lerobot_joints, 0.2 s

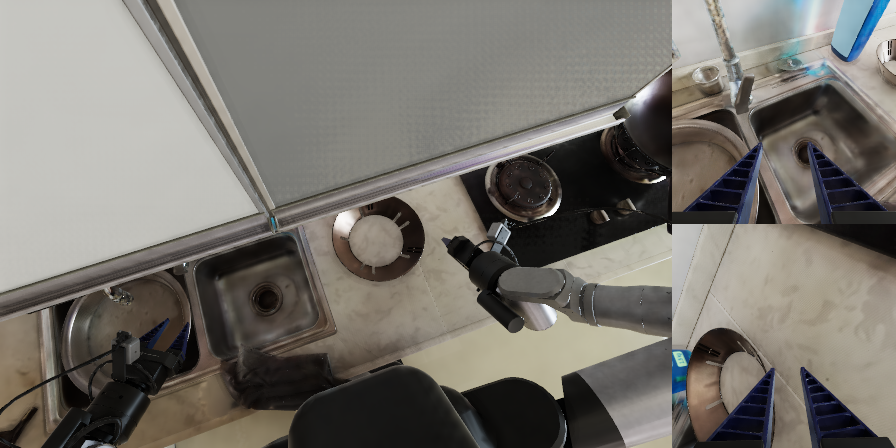R joints -63 -108 107 -135 12 33 80, 317 -376 89, 66 -3 -75, -64 -56 -53, 28. L joints 40 61 26 -131 96 32 122, 327 311 174, 72 -45 -53, -48 -87 8, 47. Camera 200 -23 967, 28 -10 -95, -32 -95 0
{"right_j1.pos": -62.8, "right_j2.pos": -108.3, "right_j3.pos": 107.3, "right_j4.pos": -135.2, "right_j5.pos": 12.0, "right_j6.pos": 32.6, "right_j7.pos": 80.5, "right_grip.pos": 27, "left_j1.pos": 40.1, "left_j2.pos": 60.7, "left_j3.pos": 26.2, "left_j4.pos": -131.1, "left_j5.pos": 95.6, "left_j6.pos": 32.4, "left_j7.pos": 122.1, "left_grip.pos": 46}

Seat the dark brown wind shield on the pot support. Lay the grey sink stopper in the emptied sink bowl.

{"right_j1.pos": -57.7, "right_j2.pos": -104.0, "right_j3.pos": 110.1, "right_j4.pos": -139.7, "right_j5.pos": 29.8, "right_j6.pos": 41.6, "right_j7.pos": 92.6, "right_grip.pos": 34, "left_j1.pos": 27.5, "left_j2.pos": 70.5, "left_j3.pos": 10.3, "left_j4.pos": -130.8, "left_j5.pos": 77.9, "left_j6.pos": 32.3, "left_j7.pos": 100.6, "left_grip.pos": 84}
